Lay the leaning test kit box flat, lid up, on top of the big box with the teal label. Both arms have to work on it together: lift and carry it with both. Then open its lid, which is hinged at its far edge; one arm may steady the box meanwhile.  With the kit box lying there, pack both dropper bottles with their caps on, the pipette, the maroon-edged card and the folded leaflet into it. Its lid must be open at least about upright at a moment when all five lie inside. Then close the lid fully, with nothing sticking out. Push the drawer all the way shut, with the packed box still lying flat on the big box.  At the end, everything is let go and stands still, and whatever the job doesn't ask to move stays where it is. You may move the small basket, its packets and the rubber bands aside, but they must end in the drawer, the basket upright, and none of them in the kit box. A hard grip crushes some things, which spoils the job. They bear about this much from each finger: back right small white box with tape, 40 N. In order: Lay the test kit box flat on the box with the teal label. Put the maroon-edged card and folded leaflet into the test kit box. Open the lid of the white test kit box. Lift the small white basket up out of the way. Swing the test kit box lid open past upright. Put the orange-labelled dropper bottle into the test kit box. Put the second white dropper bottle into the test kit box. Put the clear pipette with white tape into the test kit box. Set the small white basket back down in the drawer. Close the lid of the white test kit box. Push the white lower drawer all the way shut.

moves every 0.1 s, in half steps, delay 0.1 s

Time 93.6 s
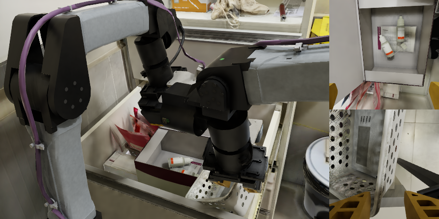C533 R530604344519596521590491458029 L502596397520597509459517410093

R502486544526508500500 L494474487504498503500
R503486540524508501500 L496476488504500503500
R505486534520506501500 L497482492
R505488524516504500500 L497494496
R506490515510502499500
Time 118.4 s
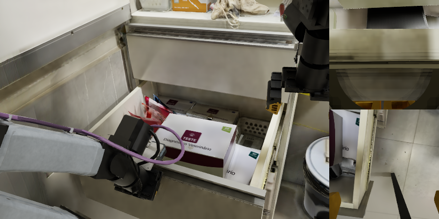C533 R568589375508597524595499470092 L486635374524584549590500456000

L559442621561494474500
L500500500500500500500
L500500500500500500500
L489498479494500503500
L497498490
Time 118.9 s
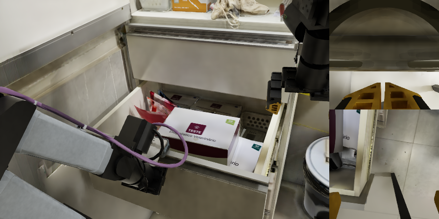C533 R568589375508597524595499470092 L488635379526580555590500457000

L494508489494500503500
L496508488494502503500
L497508490
L497506492
L497504494
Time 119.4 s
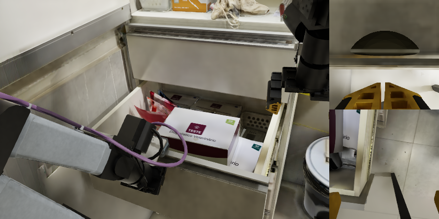C533 R568589375508597524595499470092 L488635378526580554590500457000

L499504496
hold
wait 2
L503486506506504497500
L506470513513506494500
L511468523515504494500
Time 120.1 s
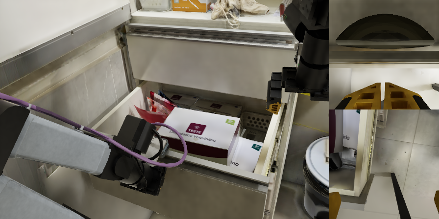C533 R568589375508597524595499470092 L488634378526580554590500456000

L514474528515502494500
L519480536517500494500
L525476547521498491500
L530478560529496488500
L536480570532494486500
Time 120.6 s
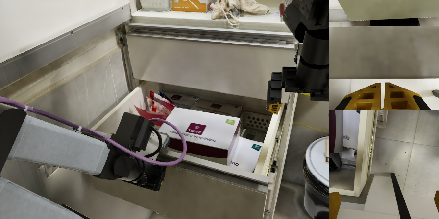C533 R568589375508597524595499470092 L489632381528577558590500456000

L542476585538490483500
L550462602547490477500
L500500500500500500500
L500500500500500500500
L494494487
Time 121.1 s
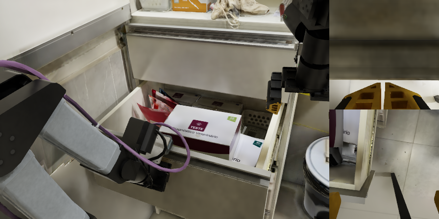C533 R568589375508597524595499470092 L491637384528576559590500457000

L499498496
L499504496
hold
hold
hold
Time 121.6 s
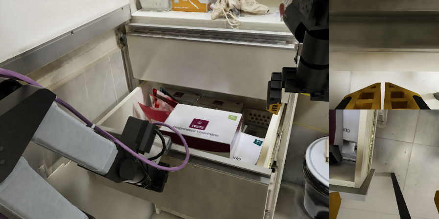C533 R568589375508597524595499470092 L490636383528576558590500457000

L526494486508494497500
L553490473513488494500
L547488475513486494500
L545480486521472489500
L544474494526462486500
L540476495522466487500
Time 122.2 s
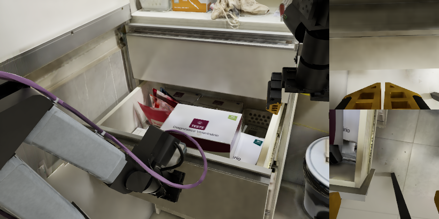C533 R568589375508597524595499470092 L502635375529573562589502455000

L535478503530462484500
L534468516542458480500
L544466512552462479500
L543458518557462472500
L538452525562460467500
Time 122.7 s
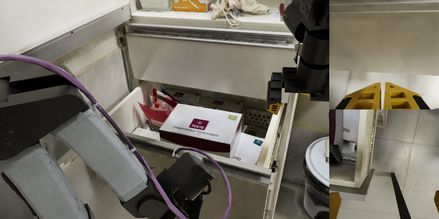C533 R568589375508597524595499470092 L508637370523564574593509464000

L538448525564462465500
L539446521564464465500
L541442519564466463500
L534444528550472465500
L525452533534476469500
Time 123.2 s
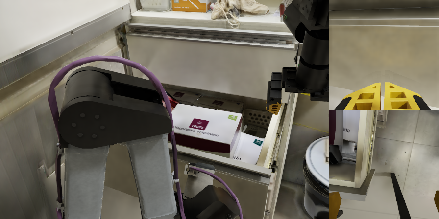C533 R568589375508597524595499470092 L514636371517536592597511478000

L517456538523484477500
L518468540516488484500
L514480545513492492500
L518486544511496494500
L525488553511500492500
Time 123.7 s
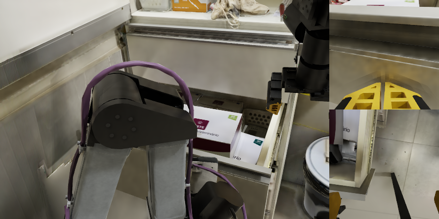C533 R568589375508597524595499470092 L517632375515526595598505483000

L533486562511502488500
L540484569512506486500
L546480572512508486500
L549480578512510486500
L551480580512512486500
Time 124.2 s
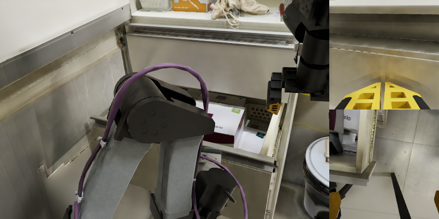C533 R568589375508597524595499470092 L522633386518523596598506480000

L554480584514514486500
L556480585514516486500
L556480587515516488500
L556480589515518488500
L556482589515518488500
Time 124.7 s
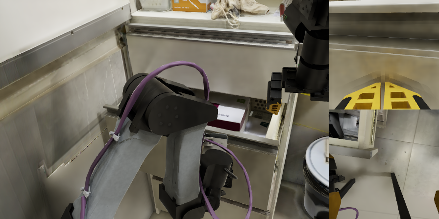C533 R568589375508597524595499470092 L528633400524519595597505475000

L556482589515520488500
L556482589515520488500
L556482587515520488500
L556484587513520490500
L556484585511520490500
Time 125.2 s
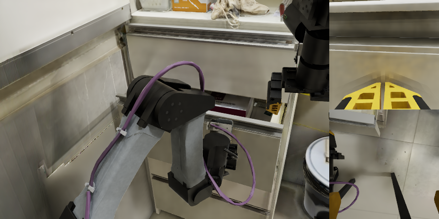C533 R568589375508597524595499470092 L536633415532515594594503467000

L556484583509518493500
L555486581507518493500
L553486576507516493500
L550486570507512493500
L539488547507510493500
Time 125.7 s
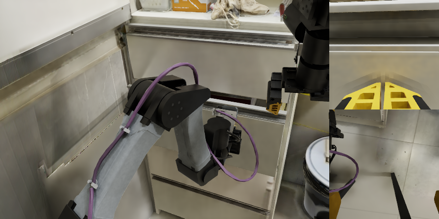C533 R568589375508597524595499470092 L544632430538513591592502461000

L534488542507508495500
L529494538505506495500
L521506536
L521506537
L519506534
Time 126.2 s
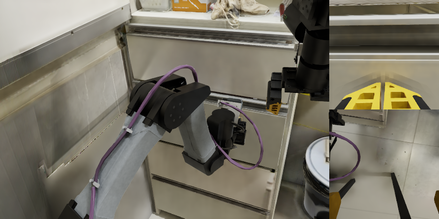C533 R568589375508597524595499470092 L549630437541511591591501459000

L518506532
L513506524
L513506524
L513506524
L516506526
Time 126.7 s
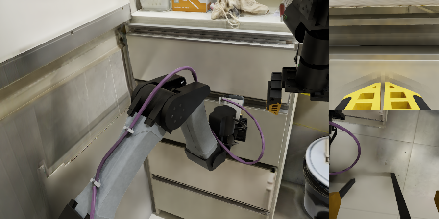C533 R568589375508597524595499470092 L550630440541511591591501459000

L516506526
L513506524
L511506519
L510506515
L508506513
